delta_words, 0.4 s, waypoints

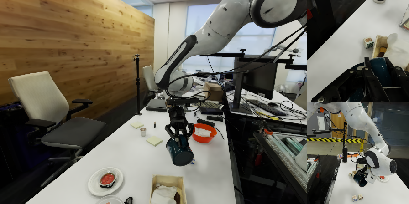R 131 375 533, 13 63 -77, -98 -2 -18, 25. Camera 564, 0 33 94, 100 -1 0

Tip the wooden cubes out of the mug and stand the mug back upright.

R left 20 down 10 near 50 tipaway 31 ccw 10 tipleft 8 close 25
